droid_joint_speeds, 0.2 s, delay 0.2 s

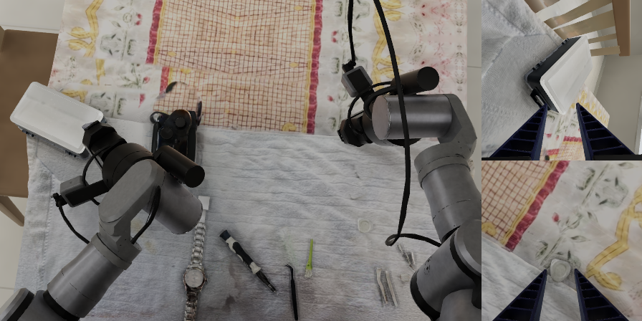R joints -70 -30 60 -30 -83 52 -114, 564 -194 22, 33 22 -92, 56 -83 0, 40. L joints -29 18 -27 -91 -28 94 -75, 469 301 85, 45 65 -61, 49 39 78, 42. Camera 147 -8 1104, 29 3 -96, 10 -100 0

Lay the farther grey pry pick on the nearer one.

[-0.09, 0.26, -0.09, 0.56, -0.12, -0.05, -0.39, 0.62, 0.00, 0.00, 0.00, 0.00, 0.00, 0.00, 0.00, 0.59]
